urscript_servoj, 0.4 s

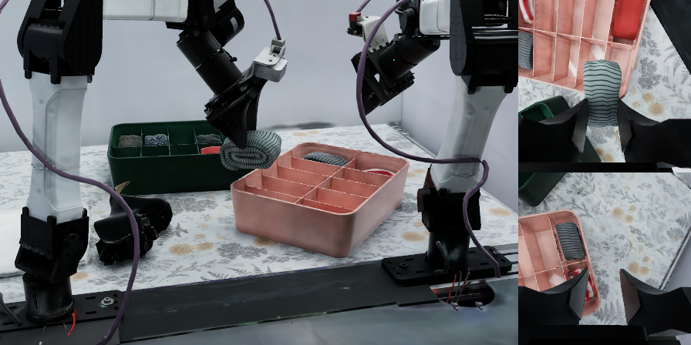R joints -9 70 57 -29 -24 -33, 339 -306 188, 73 30 -62, 50 -85 18, 44. L joints -49 100 92 -61 32 73, 217 -27 178, -20 -58 -79, -81 54 -20, 37. Camera -862 207 539, 91 -21 -36, -23 -97 0
servoj([-0.1543, 1.2200, 0.9887, -0.5144, -0.4254, -0.5811]) # right
rq_move(128) # right
servoj([-0.8480, 1.7398, 1.6019, -1.0673, 0.5658, 1.2708]) # left
rq_move(149) # left

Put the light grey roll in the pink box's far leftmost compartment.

rq_move(127) # right
servoj([-0.8801, 1.7248, 1.5362, -1.0746, 0.6991, 1.4023]) # left
rq_move(157) # left
